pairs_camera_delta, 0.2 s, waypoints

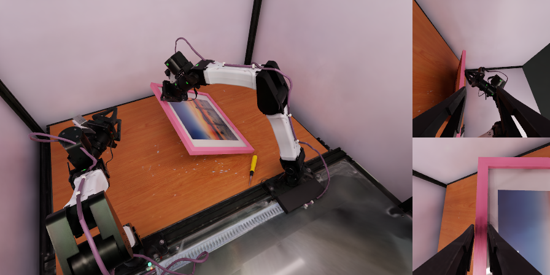R -169 -160 919, -63 25 74, 76 3 64, 20. L -293 -70 722, 23 -75 62, 8 -63 -78, 48. Camera 782, 0 -65 -76

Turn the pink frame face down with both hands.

R: position x=+9 y=-25 z=-14 rotation rx=-2.7 ry=-4.1 rz=+3.5 grip=-20 | L: position x=+26 y=-9 z=+14 rotation rx=+1.9 ry=+4.4 rz=-2.2 grip=-1
